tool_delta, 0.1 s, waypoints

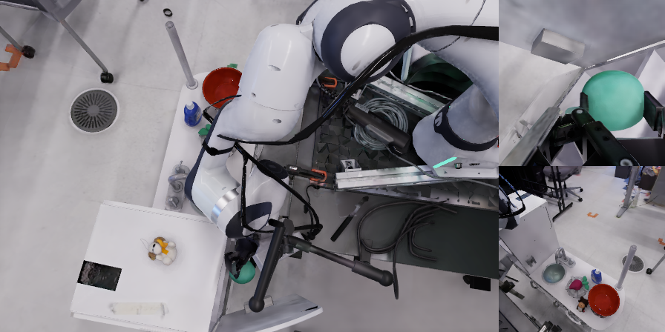R -13 1001 2, -18 80 -58, -77 -48 -43, 54. Camera 1221, 0 96 27, 100 0 0

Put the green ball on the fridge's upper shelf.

R517532508484504512460
